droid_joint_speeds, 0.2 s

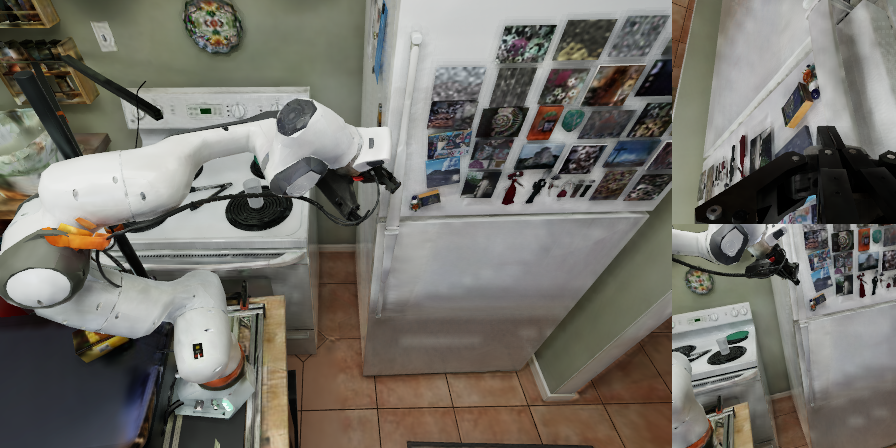R joints 10 -43 11 -141 18 143 -13, 452 203 388, 64 30 -71, -41 91 2, 2. Camera 242 -431 925, 8 69 -72, 99 -12 0

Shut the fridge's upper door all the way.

[-0.01, 0.01, 0.02, 0.02, 0.02, -0.04, 0.01, 0.98]
